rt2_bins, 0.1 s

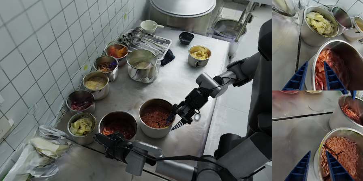R 363 107 117, 43 59 -68, 90 -36 25, 35. L 618 307 120, 74 -30 -61, -2 -91 42, 35. Camera 283 727 1109, 25 -59 -76, -92 -39 0

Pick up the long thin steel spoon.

0 126 125 138 128 128 128 166 124 130 138 128 128 127 165
